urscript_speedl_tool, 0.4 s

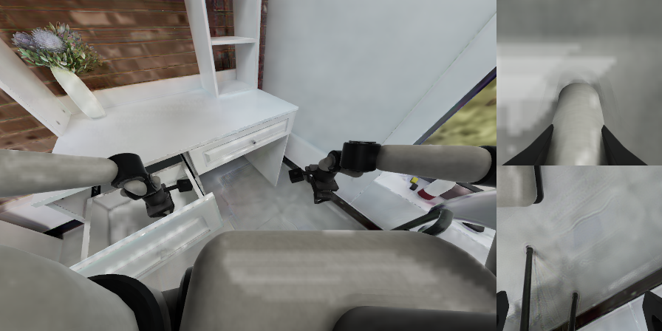R 246 440 292, 1 100 2, 3 -2 100, 89. L -288 477 229, -1 100 -1, 57 0 -82, 28. Base. Camera 325, 0 72 69, 100 0 0

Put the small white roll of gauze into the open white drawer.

speedl(in_tool([0.000, 0.000, 0.000, 0.00, 0.00, 0.00]), a=5) # right
rq_move(2) # right
speedl(in_tool([0.003, -0.001, 0.000, 0.00, 0.01, 0.00]), a=5) # left
rq_move(77) # left
set_base([0.000, 0.000, 0.000])
